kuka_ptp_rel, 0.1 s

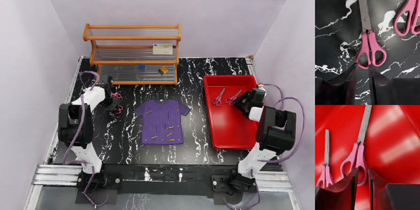R joints -16 105 48 18 -8 29, 432 -391 26, 78 -8 -62, -43 -79 -44, 16. L joints -2 105 70 -41 -9 -59, 369 288 37, 26 14 -96, 84 -53 15, 17. Camera -142 32 947, 51 2 -86, 2 -100 -1

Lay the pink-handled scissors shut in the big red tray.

R: PTP_REL {A1 -0.60, A2 -2.01, A3 0.37, A4 -2.71, A5 -0.42, A6 -0.34}
R: GRIP(16.0)
L: PTP_REL {A1 0.02, A2 0.48, A3 -0.12, A4 0.04, A5 0.00, A6 0.00}
L: GRIP(17.8)
